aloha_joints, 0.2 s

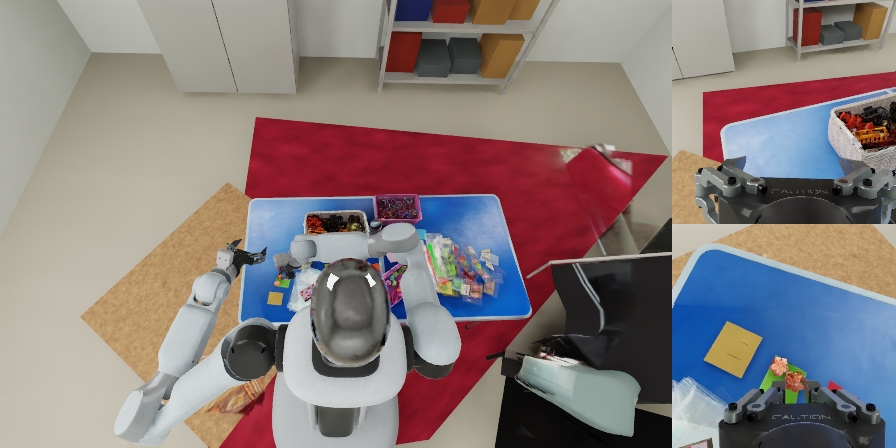R joints 8 92 -80 71 37 -34 -29, 360 239 37, -3 39 -92, 94 32 10, 20. L joints 102 -39 -54 -126 -51 32 2, 417 316 242, 77 -24 -59, -30 -95 -1, 101. Camera -117 35 1432, 46 -2 -89, 0 -100 2
[1.774, -0.678, -0.937, -2.208, -0.892, 0.563, 0.036, 1.00, 0.145, 1.597, -1.389, 1.242, 0.637, -0.597, -0.501, 0.20]

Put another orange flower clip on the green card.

[1.774, -0.678, -0.937, -2.208, -0.892, 0.563, 0.036, 1.00, 0.127, 1.598, -1.383, 1.228, 0.614, -0.588, -0.508, 0.07]
